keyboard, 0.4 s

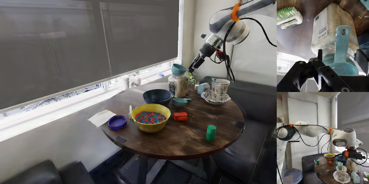R 302 234 854, -55 81 19, -30 2 -95, 62. Camera 405, -3 38 92, 100 8 0

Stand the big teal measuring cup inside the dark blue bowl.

> a1 f8
